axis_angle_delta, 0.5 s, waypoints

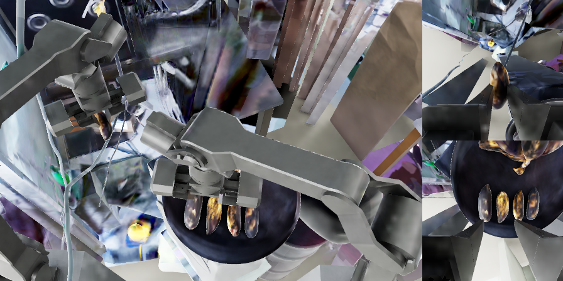R 162 -6 114, 1 2 -100, -8 -100 -2, 45. L 309 216 120, 3 6 -100, 53 -85 -4, 17. Camera -81 -28 810, 46 3 -89, 6 -100 0

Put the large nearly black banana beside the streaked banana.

right position: 0.5 2.9 -6.1; rotation: 0.60 -0.27 -0.75 1.2; gripper: 4.6
left position: 0.0 0.0 0.0; gripper: 1.6
